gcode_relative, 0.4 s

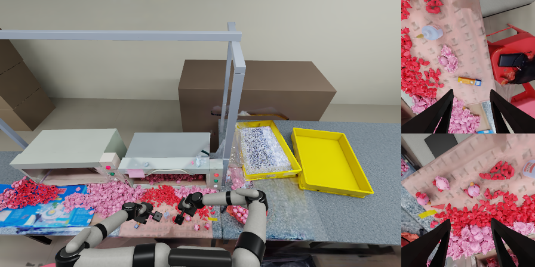R 316 89 139, 0 1 -100, 43 90 0, 54. L 262 325 165, 0 0 -100, -97 25 0, 49. Camera -105 -12 1255, 69 4 -72, 4 -100 -1

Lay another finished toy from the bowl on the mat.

M2
